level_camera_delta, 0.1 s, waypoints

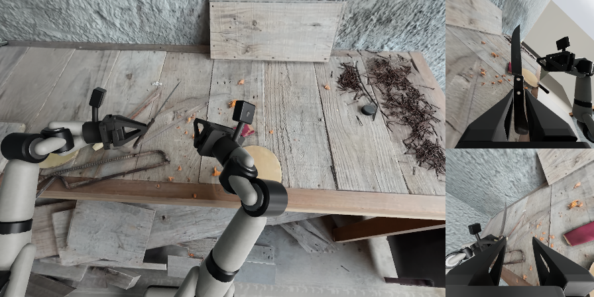R -53 449 315, -50 26 83, 70 68 21, 48. L -226 491 335, 96 18 21, 28 -57 -77, 20. Base. Camera 624, -2 88 48, 100 2 0

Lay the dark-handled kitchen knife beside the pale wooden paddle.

R475507494500492519501 L505492508487489482485
